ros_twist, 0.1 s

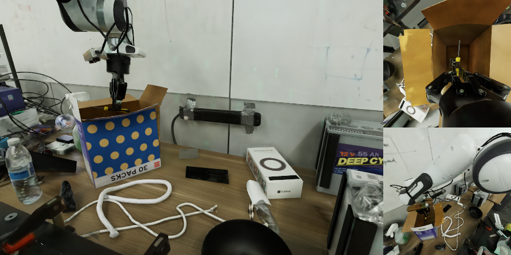R 564 309 239, -26 -1 -97, 51 85 -14, 14. Camera 5 -261 448, 83 42 -36, 45 -89 -3

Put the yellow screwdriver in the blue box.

twist: {linear: {x: 0.001, y: -0.001, z: -0.132}, angular: {x: 0.00, y: 0.00, z: 0.00}}
gripper: {position: 0.000}
